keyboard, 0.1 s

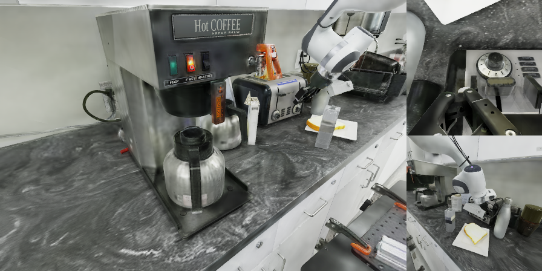R 443 328 908, -27 85 45, -86 0 -51, 60. Camera 418, -1 48 88, 100 3 0

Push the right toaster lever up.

> a1 w1 x40
